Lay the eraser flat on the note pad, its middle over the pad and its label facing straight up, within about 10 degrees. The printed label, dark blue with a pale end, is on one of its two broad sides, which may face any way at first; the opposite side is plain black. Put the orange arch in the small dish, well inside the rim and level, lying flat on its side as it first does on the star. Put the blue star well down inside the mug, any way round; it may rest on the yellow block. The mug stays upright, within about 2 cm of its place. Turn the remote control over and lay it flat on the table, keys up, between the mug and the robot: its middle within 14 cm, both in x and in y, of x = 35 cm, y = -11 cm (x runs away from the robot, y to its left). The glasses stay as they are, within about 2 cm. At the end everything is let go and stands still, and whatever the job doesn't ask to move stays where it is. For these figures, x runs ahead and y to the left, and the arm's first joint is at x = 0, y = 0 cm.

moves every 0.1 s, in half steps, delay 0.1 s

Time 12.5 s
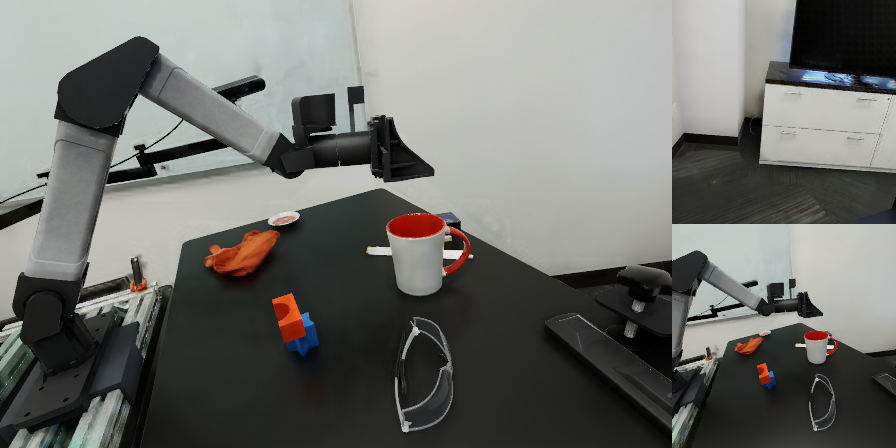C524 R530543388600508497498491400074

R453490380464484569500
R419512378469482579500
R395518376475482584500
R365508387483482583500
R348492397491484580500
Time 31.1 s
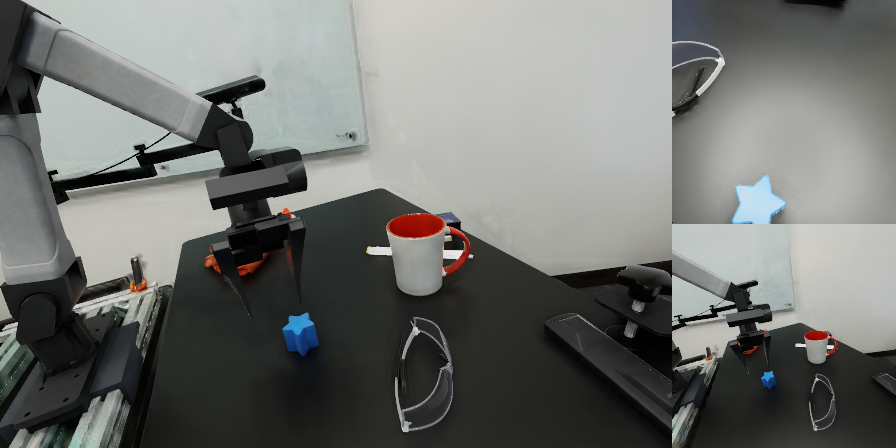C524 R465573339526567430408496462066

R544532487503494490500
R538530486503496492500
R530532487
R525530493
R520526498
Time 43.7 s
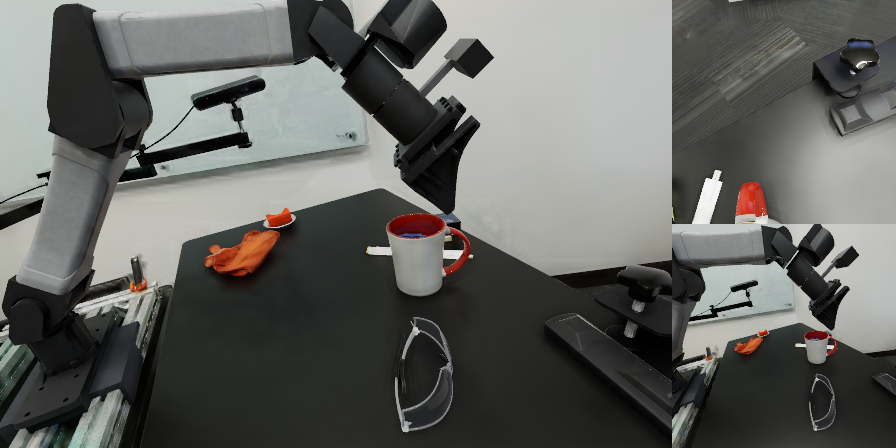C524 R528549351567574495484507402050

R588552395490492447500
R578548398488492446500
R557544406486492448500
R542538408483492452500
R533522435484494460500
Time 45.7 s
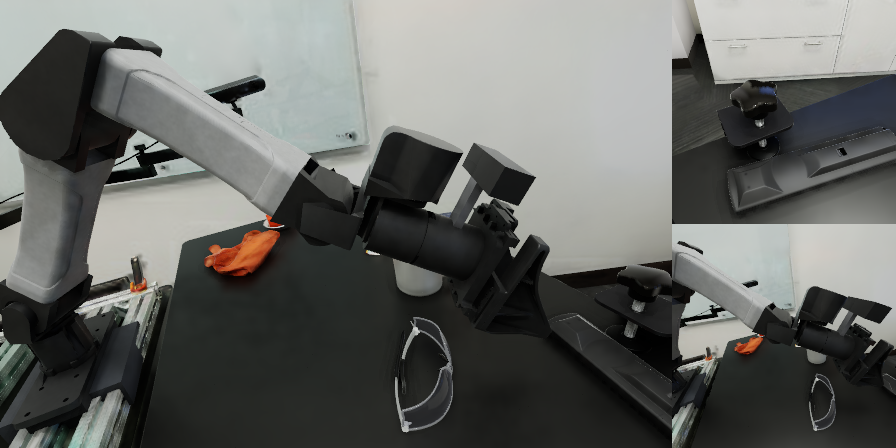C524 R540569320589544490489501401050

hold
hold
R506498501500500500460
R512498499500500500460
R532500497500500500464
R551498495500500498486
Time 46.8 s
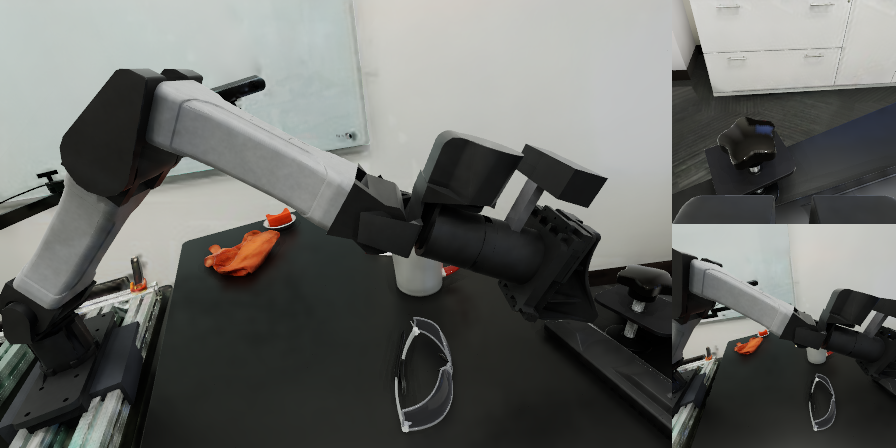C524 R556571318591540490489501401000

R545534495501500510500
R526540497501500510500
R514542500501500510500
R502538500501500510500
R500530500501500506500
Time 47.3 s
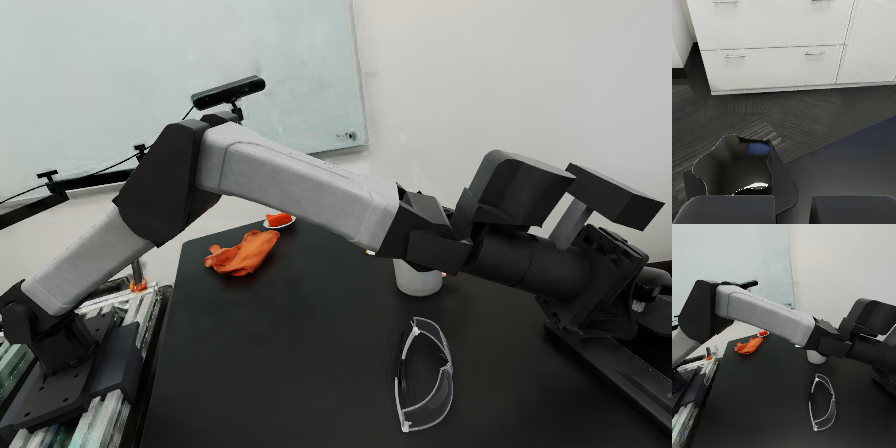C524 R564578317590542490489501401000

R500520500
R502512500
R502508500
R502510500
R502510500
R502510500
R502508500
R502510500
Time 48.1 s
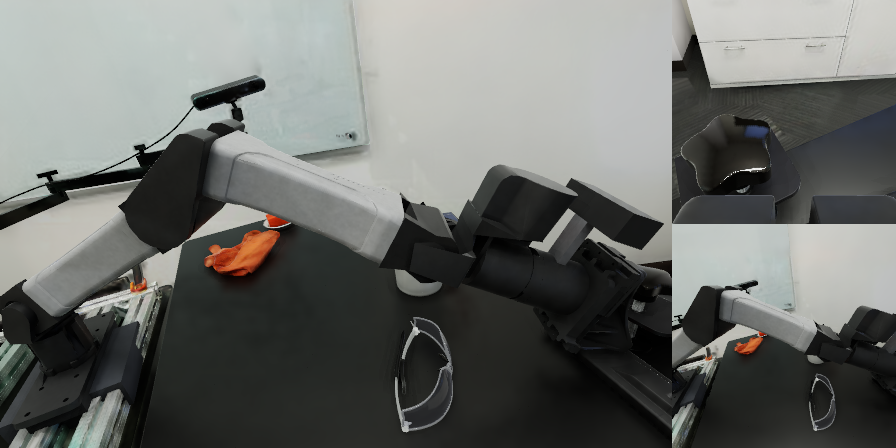C524 R564582317589544490489501401000

R502508500
R500508500
R498508500
R498508500
R498508500
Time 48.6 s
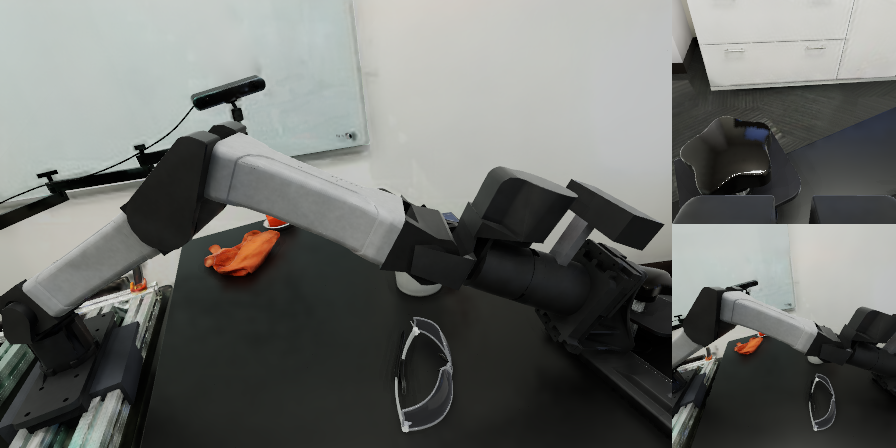C524 R564582317590543490489501401000

R498508502
R496508502
R496506502
R496506500
R496506502
R496506502
R496506500
R496506500
R496506502
R496506502
R496506500
R496506500
R496506502
R496506500
R496506502
R496506500
R494506495
R493506491500502502500
R488508479500504502500
R484512464500508502500
R476514447500510502500
R469516430500514504500
R461518417500516504500
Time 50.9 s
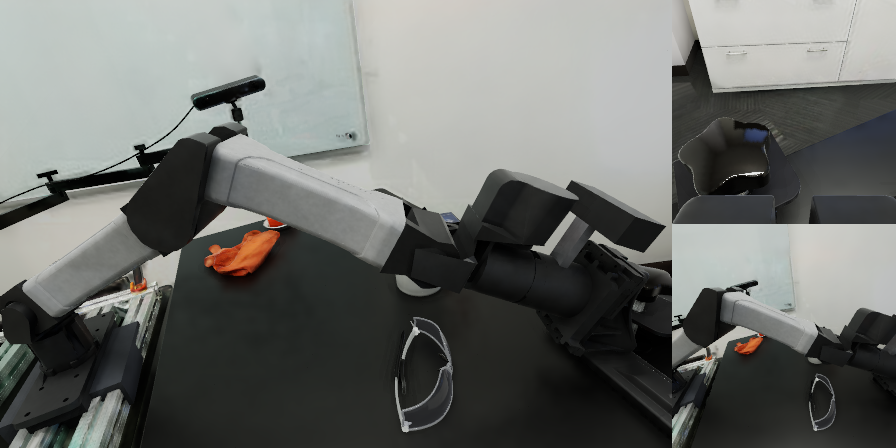C524 R564582317591541491489501401000

R454520406499520506500
R446520406499520508500
R443520409499520508500
R439520415499520508500
R438520419499520508500
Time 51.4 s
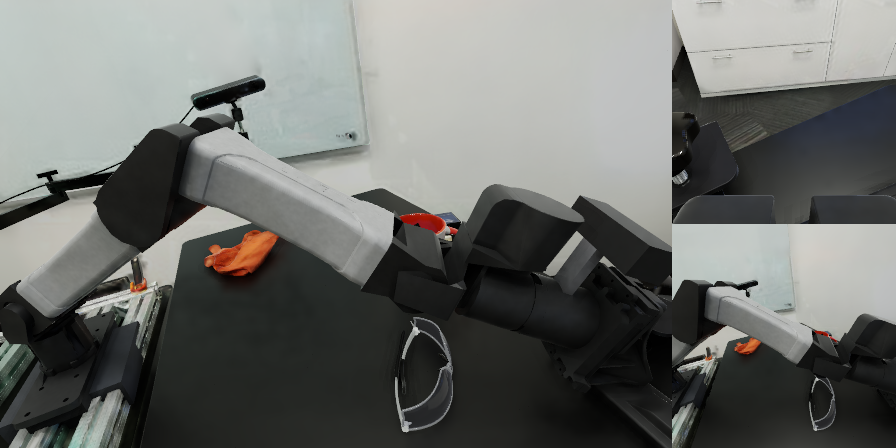C524 R559581306590541487484503401000

R436520421499520508500
R436522421497520510500
R434522418497522510500
R432522418497522510500
R430522418497522510500
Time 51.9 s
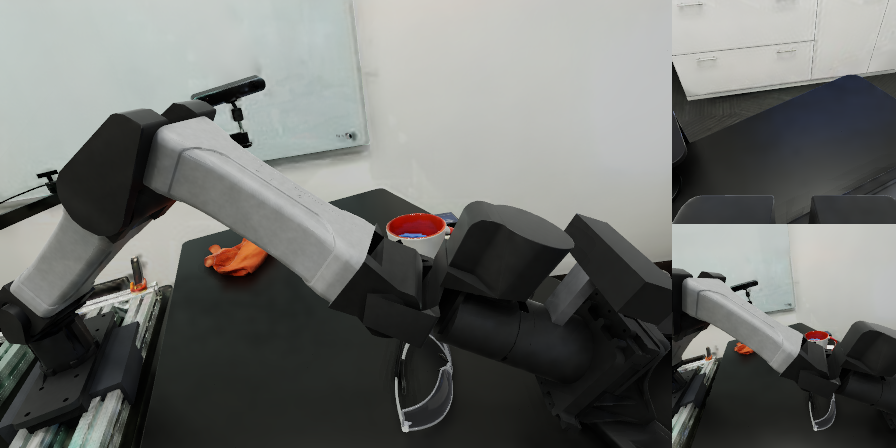C524 R553581297590540482479503402000

R429524416497524510500
R429524416497524510500
R428522418497524510500
R426524418497524512500
R424524417499524512500
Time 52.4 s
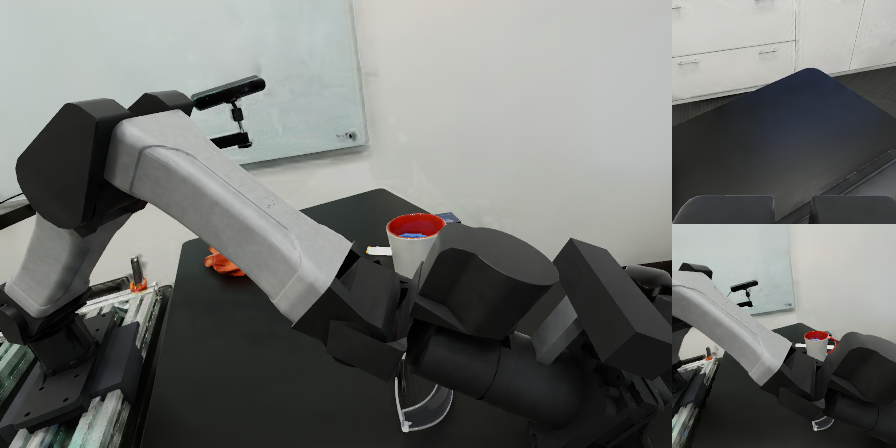C524 R545581287589540476473504404000

R424524419499524512500
R422524419497526512500
R426524426497524512500
R427524430497524512500
R436522441499520512500
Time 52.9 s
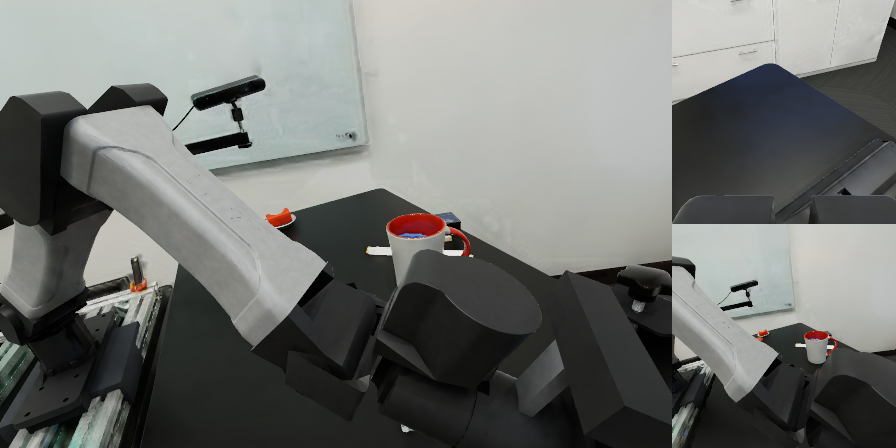C524 R539581278587540471467504406000

R441522449499520512500
R452508465499516512500
R458496477499514512500
R465470490499510512500
R470444501499508512500
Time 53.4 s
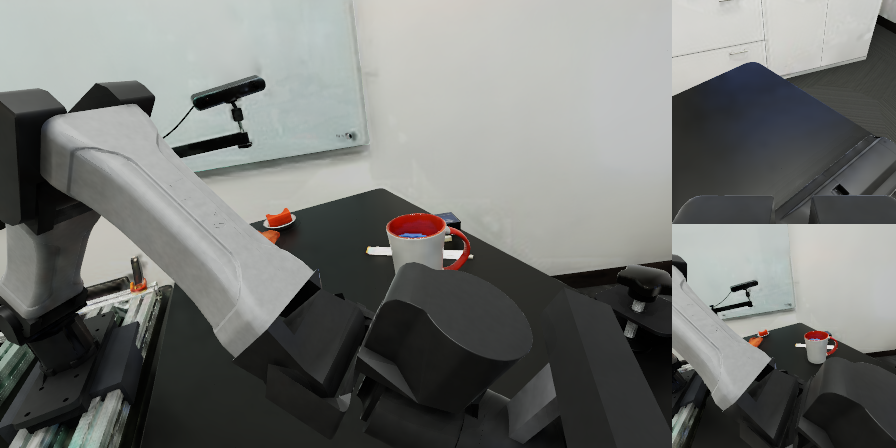C524 R535581274586540468463504407000

R479420512499508510500
R490394519498506504500
R499390528502518502500
R512386540506528499500
R514396554512552499500
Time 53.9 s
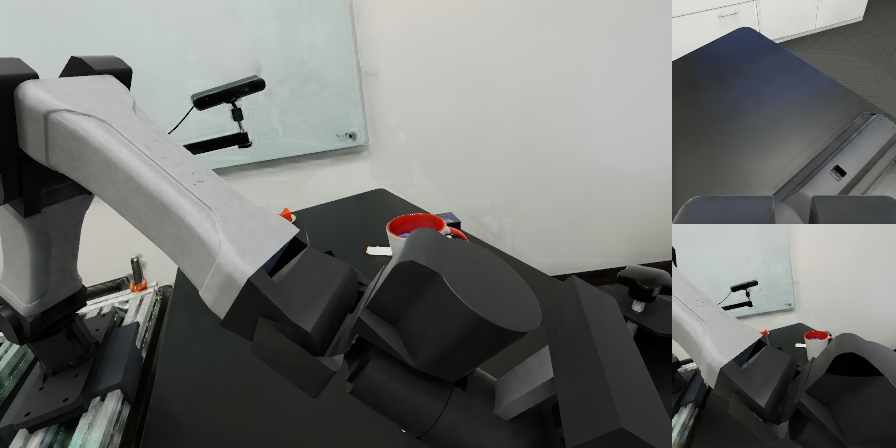C524 R529581278576556468459503409000

R505408561516572500500
R490410559508590497500
R472420557502602496500
R457420544489602493500
R454416533477600487500
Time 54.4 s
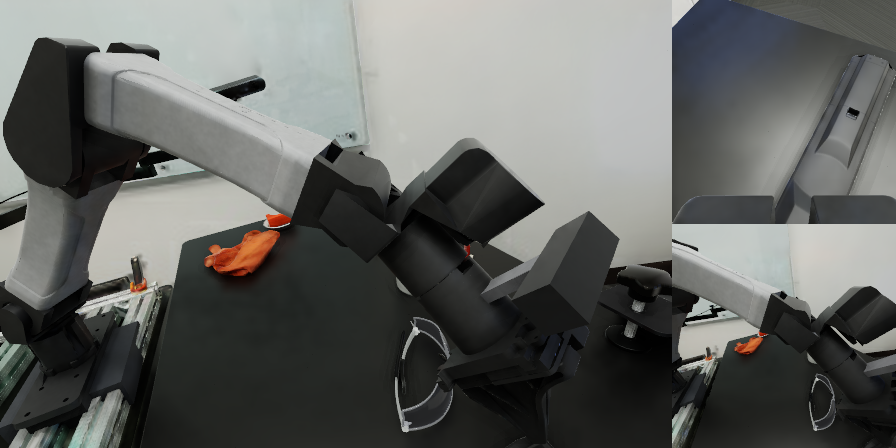C524 R527577295551569448427503432000

R463424510471580485500
R470438495472560483500
R482452484478540483500
R500454480484526482500
R516452480486516478500
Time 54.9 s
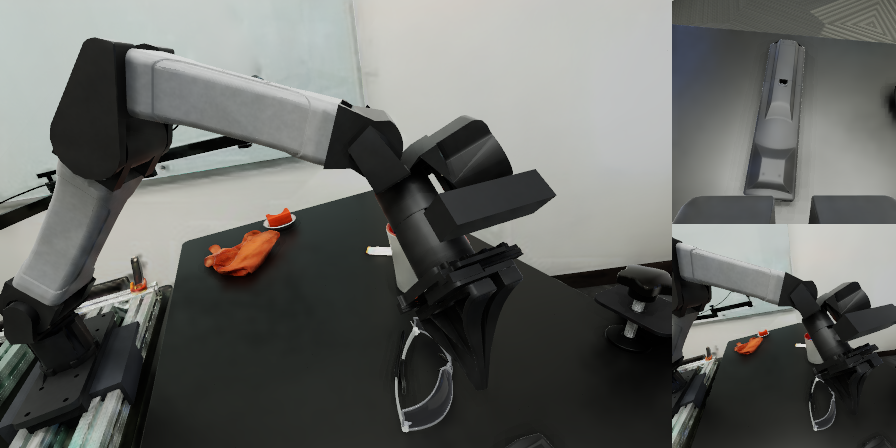C524 R518572301525563427408493462000

R528448483489510475500
R532448485491508473500
R534448488491506473500
R533450490493504475500
R533454494495502475500
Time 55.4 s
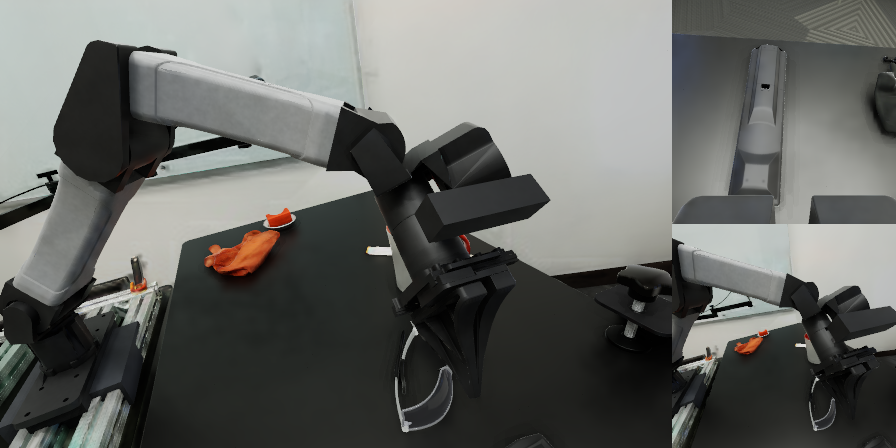C524 R517572300522561424406492467000

R533456496496502477500
R528460497498500482500
R520466498500500486500
R512474499499500490500
R504482500
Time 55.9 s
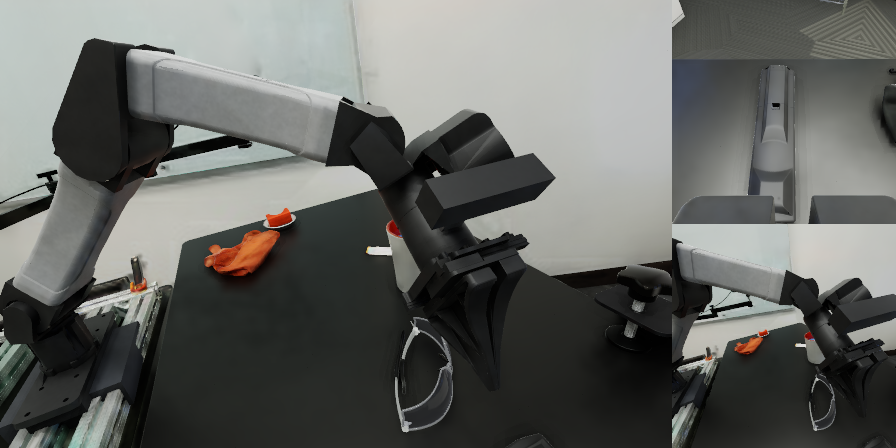C524 R521568299526557422405499468000

R500492502
hold
R496508502
R496508500
R496508502
R496508500
R496508502
R496508500
R496508502
R496508500
R496508500
R496508500
R498512498502500504540
R500514496504500504540
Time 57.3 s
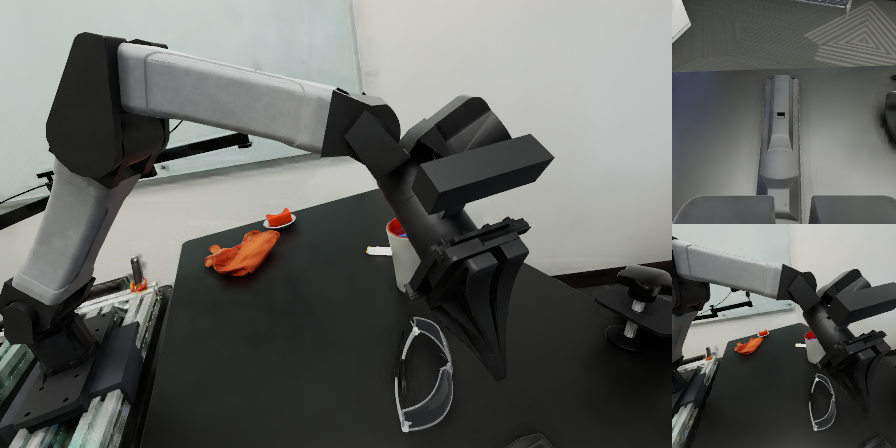C524 R522565299527556422405502468004

R507526487506500505540
R516538480509502507536
R520562468513502509519
R516588460517504514508
R506604464518502518500
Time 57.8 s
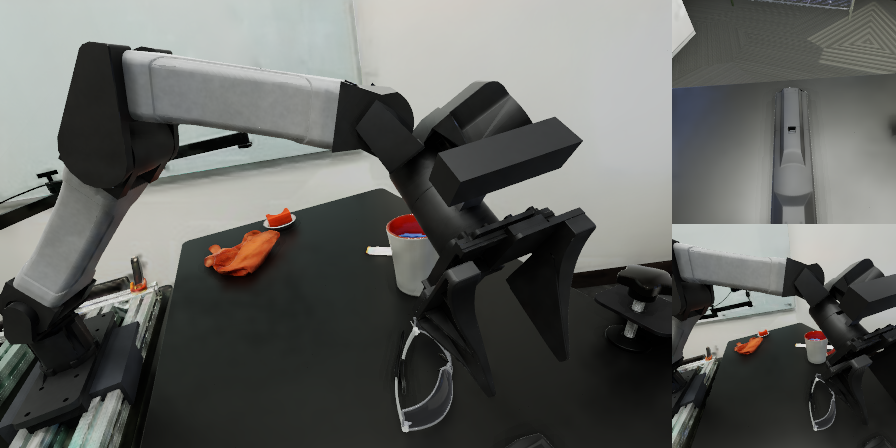C524 R526564295528555422405506470068

R503606470516500518500
R500598484515496514500
R501590492513496511500
R502580498509494509500
R504578500507494507500
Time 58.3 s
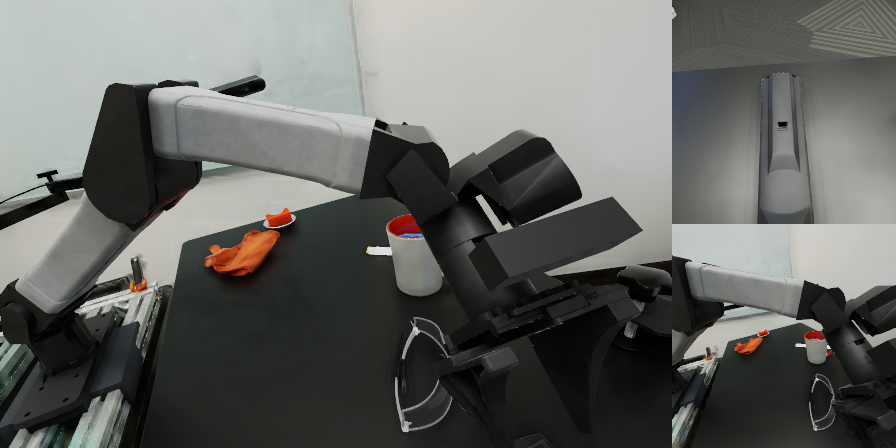C524 R527575289523560424404502473066

R504572500508494505500
R502570500508496505500
R500568502507496507500
R498566500507496507500
R498562502507496507500
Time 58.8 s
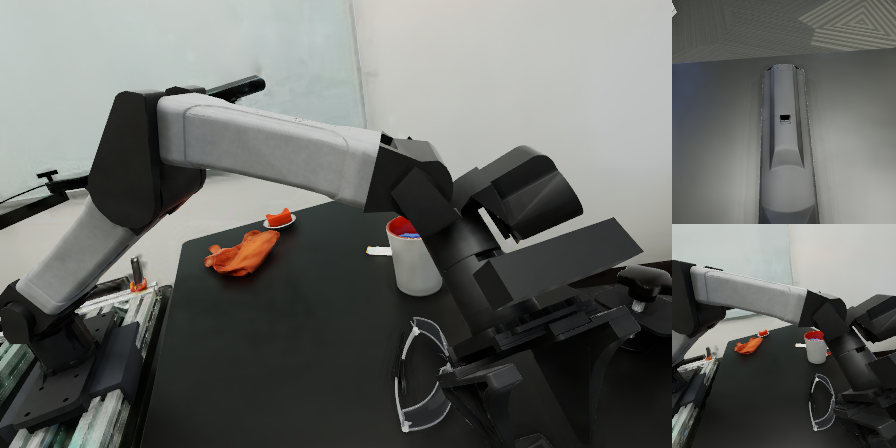C524 R528578289523561424404503473066

R498560500507496507500
R498558500507496507500
R496558502507496507500
R496558500507496507500
R498558502507496507500
R494554501505496507500
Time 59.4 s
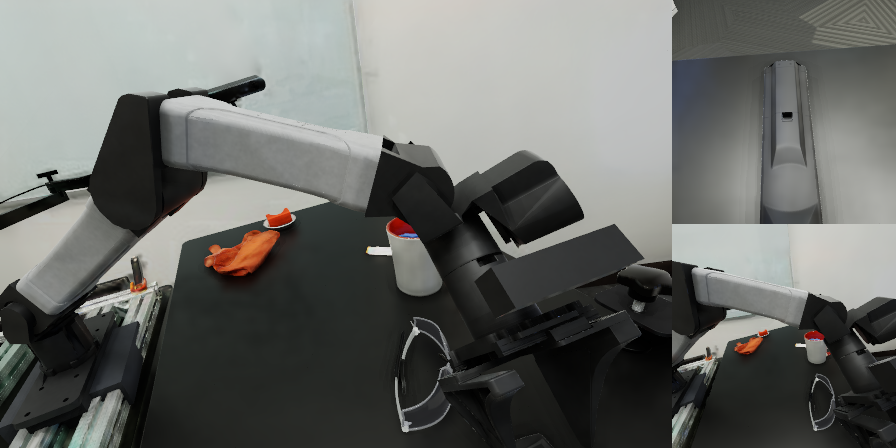C524 R528579289524561424404503473066

R494538501503496506500
R498514502
R502504500
R502504500
hold
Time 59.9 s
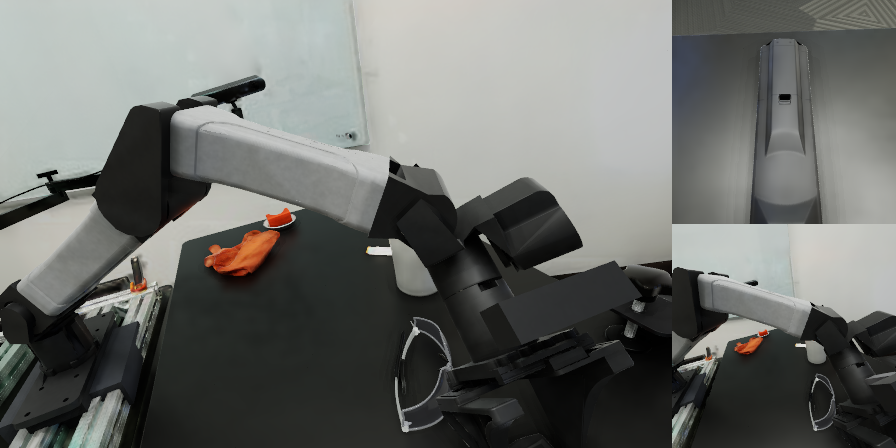C524 R527585289523563426404500471066

R500504500502500498460
R500504500502502498460
R500502500502502500460
R496504502502502500460
R496502500502502500460
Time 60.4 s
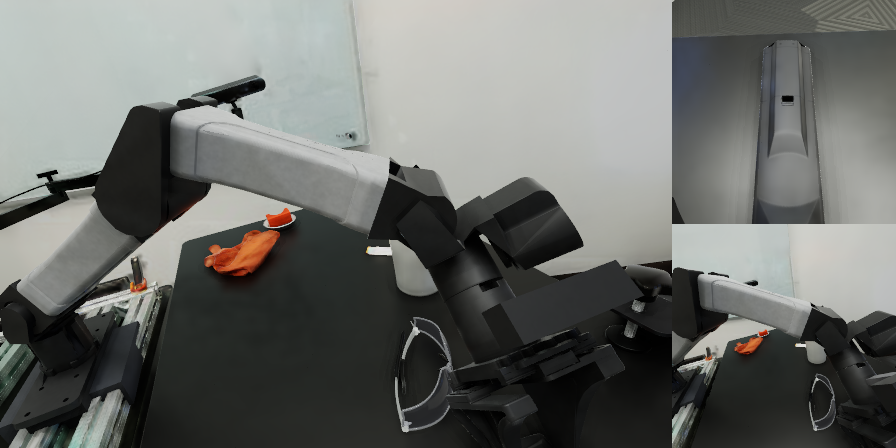C524 R528585289524563426405501470045

R496502500502502500460
R496498500
R496494500
R496474500
R496454500500502498490
R496420502501502494490
R496388502501502492490
R493346509508500485490
R490306519511496477490
R484264533518492468490
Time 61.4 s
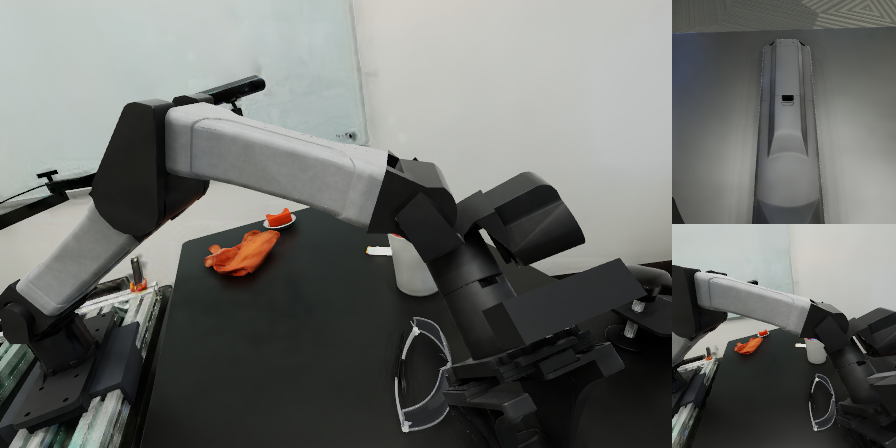C524 R526583290523566429405501469045

R479238542521490458490
R462244552527488457490
R445270560530488461490
R425328578541484472490
R411374595548480483490
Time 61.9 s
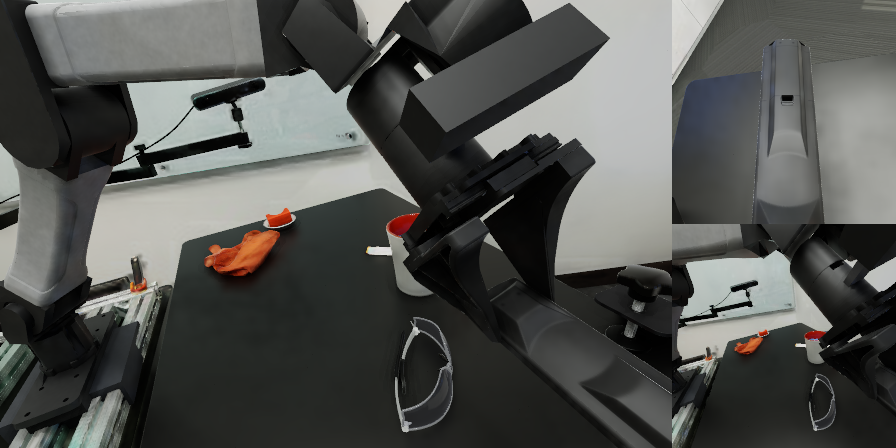C524 R523546298544570444411528465045

R393426617563476497490
R383456634574474506490
R372462645581474511490
R365458650587478512490
R363438652589482512490
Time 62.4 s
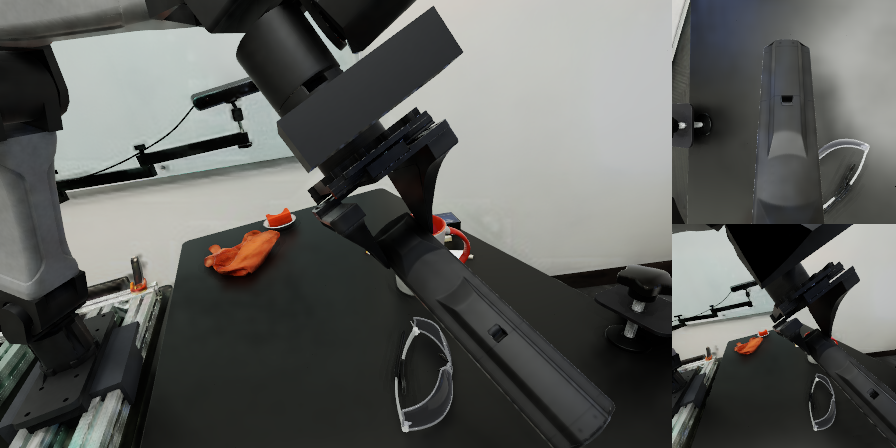C524 R505542318546587485414540469045

R361422652591484510490
R364408644591488510490
R362402640593492514490
R380416624592498524490
R396432609591500532490
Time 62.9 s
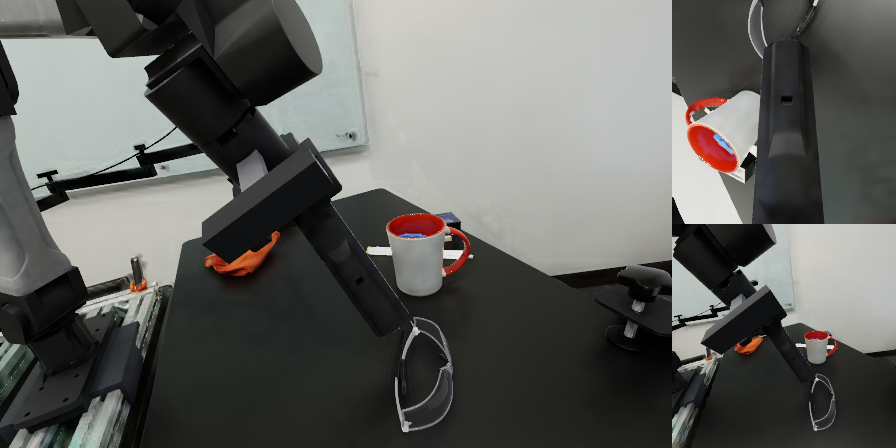C524 R481537343534585539410542488045

R420456588588506542490
R436474571585510549490
R456486554575512550490
R471500541567514550490
R481514524548512535490
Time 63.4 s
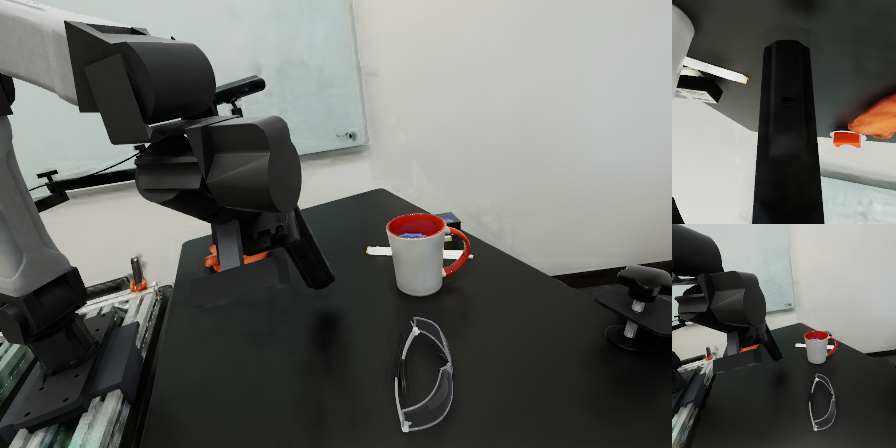C524 R469538357517562577402516509045

R487520513532508524490
R493520491509506509490
R499524474494504501490
R497526451478500498490
R491538437464496498490
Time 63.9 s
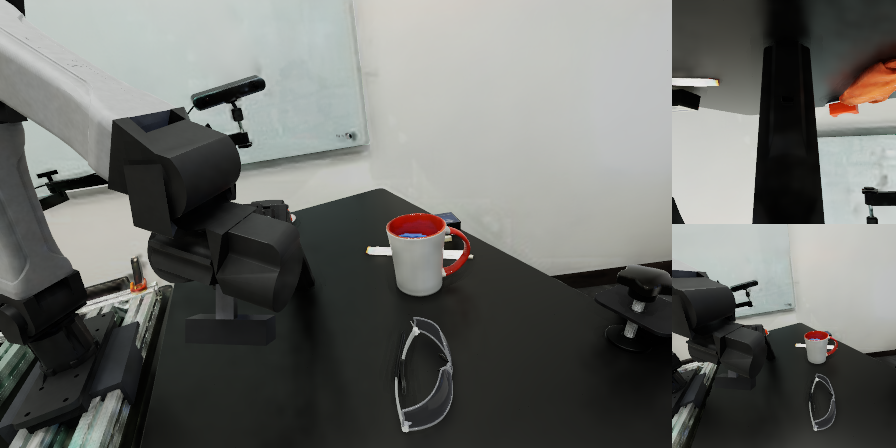C524 R467545356514549586402497517045

R486550426452492501490
R483560420441488504490
R479574417433486507490
R475586413427486508490
R473598413422484510490
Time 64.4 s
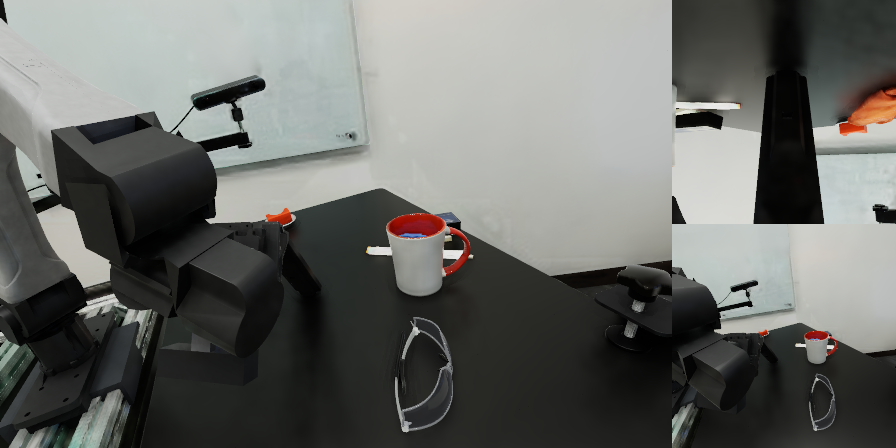C524 R467548345518557580403498523045

R476608409418482511490
R478620409412482513490
R479626411412482513490
R481630415414484515490
R482628422418488517490
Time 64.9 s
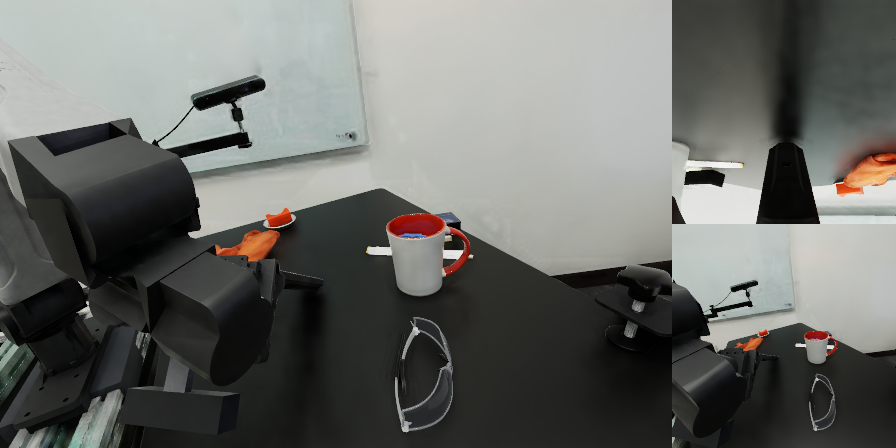C524 R464561336514576563402501520045

R486616428424492516490
R489602434428492512490
R494586445434492511490
R499572454443492510490
R500554460451494507490
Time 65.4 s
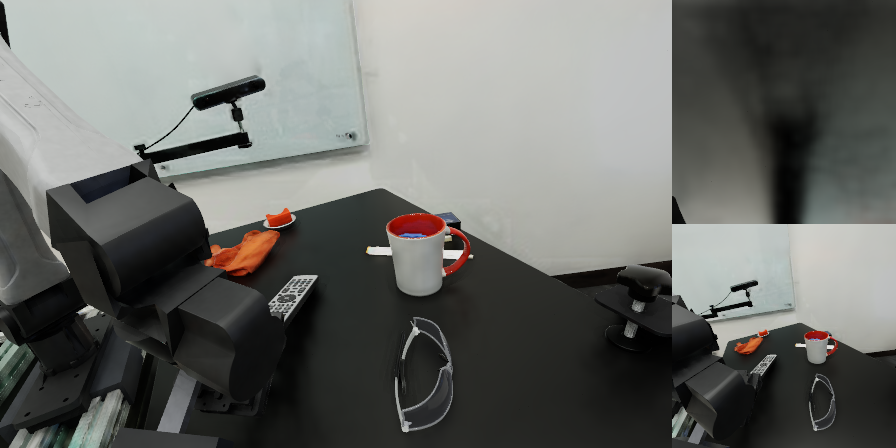C524 R462578329507591540402500519045

R500540462457494505490
R499526468465496506490
R501516470469494505490
R501512472473494505490
R501508474475496503490
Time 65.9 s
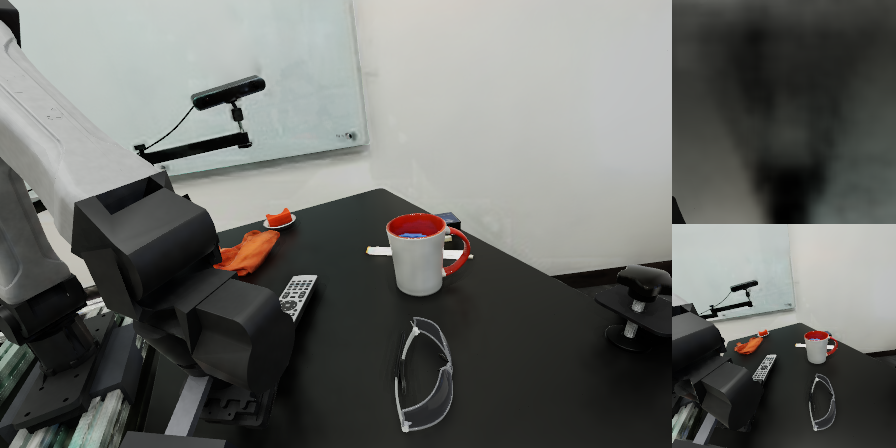C524 R462583328506595531402500518045

R501506476475496503490
R501506476475496503490
R501504476477496504490
R498500478482496502490
R498498480486498502490
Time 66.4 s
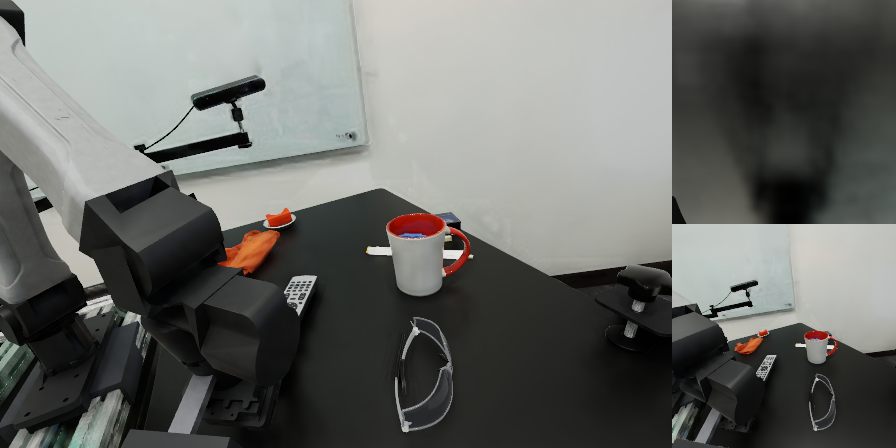C524 R462584327504596527401500517045

R500494484490498501490
R503492490492498499490
R505490494
R504488498
R504490500
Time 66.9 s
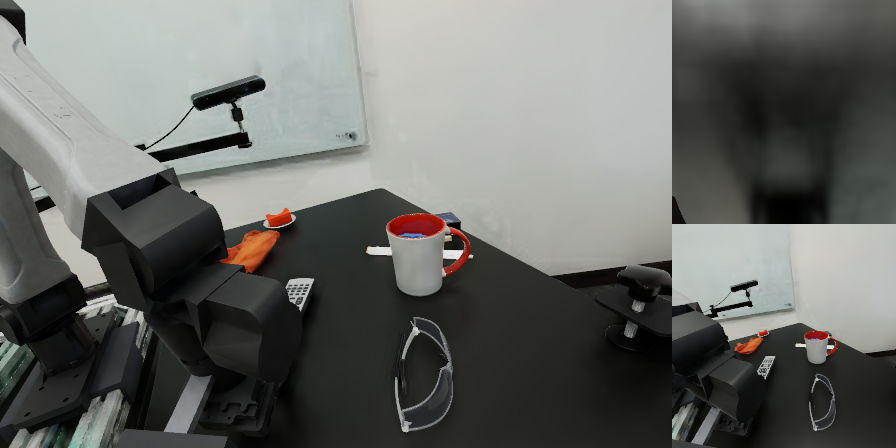C524 R461585324502598520401498516045

R504490502
R501494506
R499494508
R499496508506500499490
R499496508506500499490
R499496508
R499496508
R499496506
R499496506
R499498506
R501498506
R499498506
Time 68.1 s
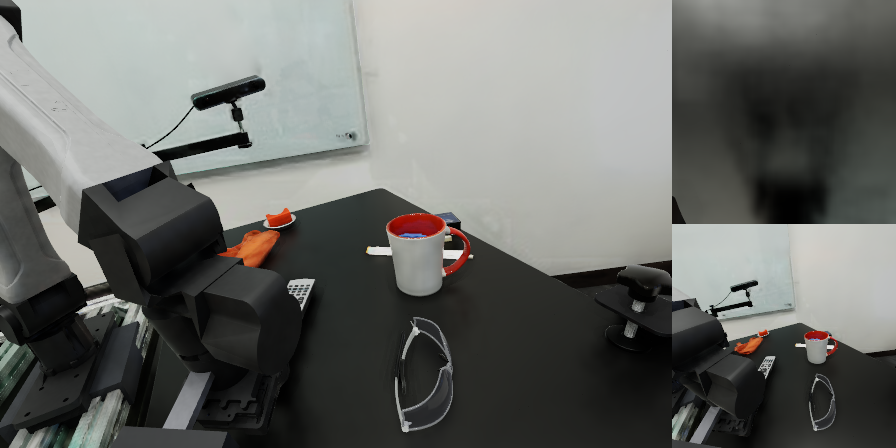C524 R462584323503598518401500515045

R499500506
R500500504
hold
hold
hold
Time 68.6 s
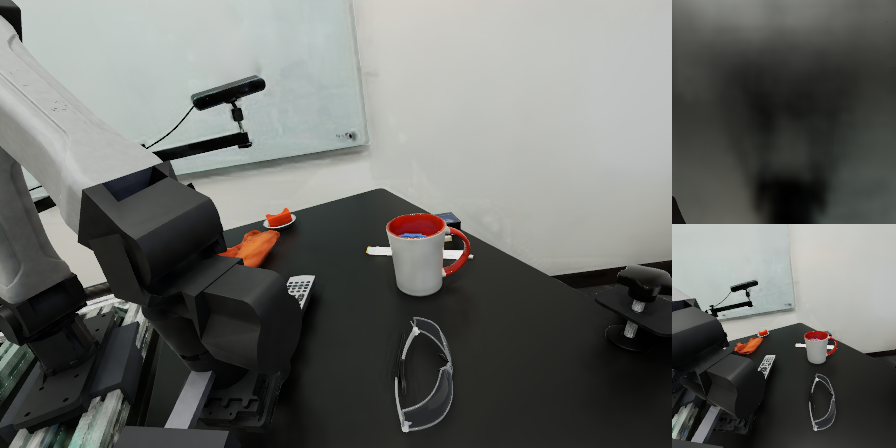C524 R462584324504598520401501515045

hold
R498502502500500502526
R498502500500500502526
R498502500500500502525
R496502498498500502505
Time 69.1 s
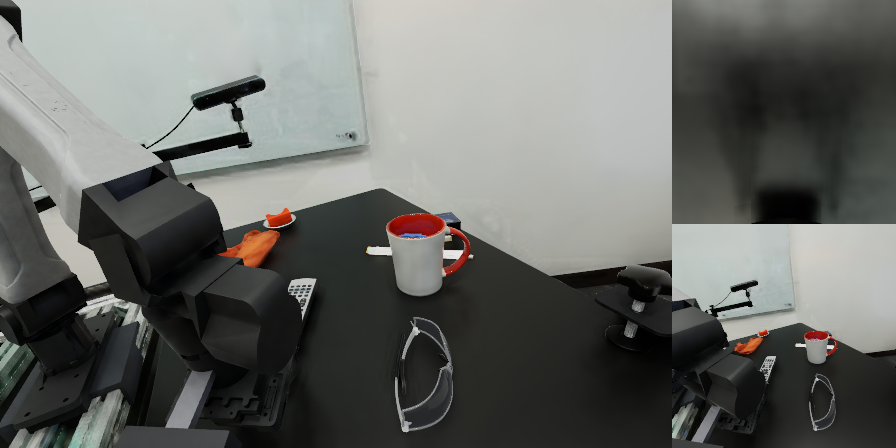C524 R462584325504598521401501515068

R496502496
R496500496
R498486496
R498474496
R501452494
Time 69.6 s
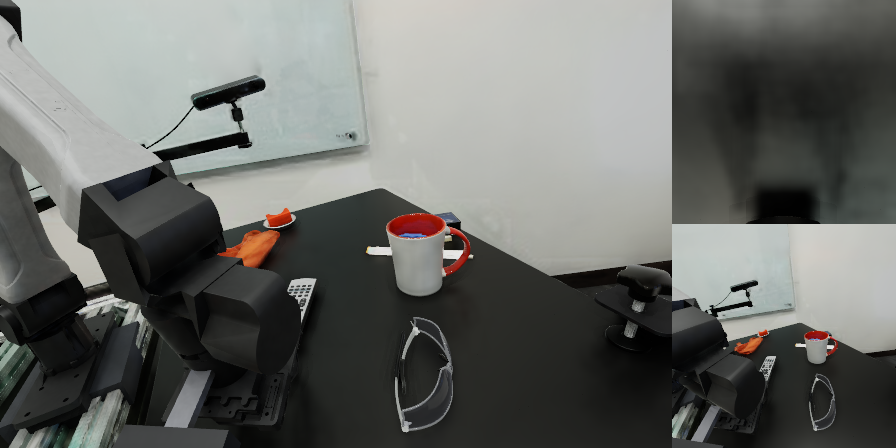C524 R462583325503598522401500515070

R505432490
R503416492
R497410494
R490414497
R486422500499500506500
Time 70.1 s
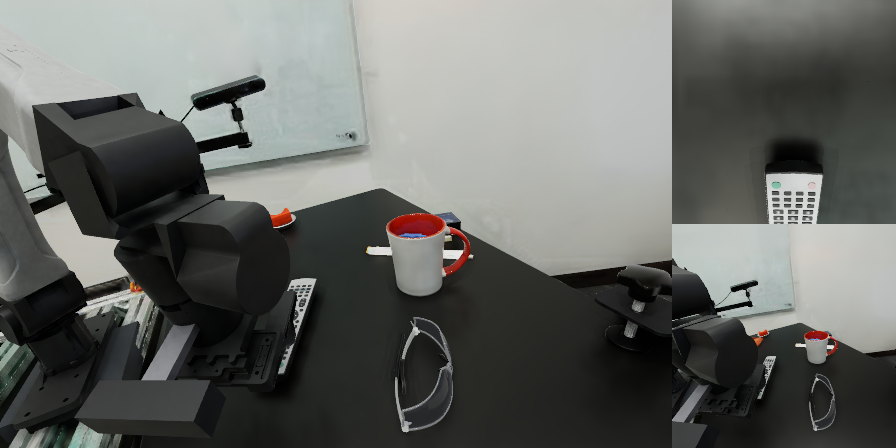C524 R464569324506598520401503515070

R484444500499500508500
R484462500501500508500
R486482498499500506500
R490492497
R494496495
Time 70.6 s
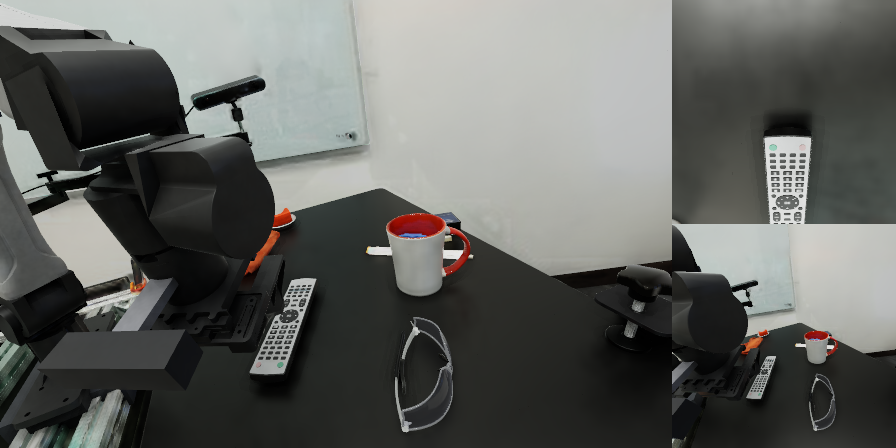C524 R462560325504598521401501515070

R499496494
R499496494
R501496494
R501498492
R501500492
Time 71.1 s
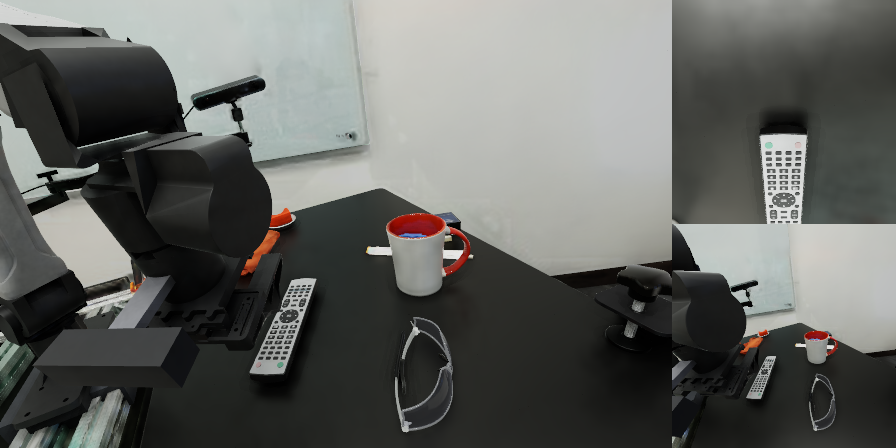C524 R462559325503598521401500515070

R501500494
R501502494
R500502496
hold
hold
hold
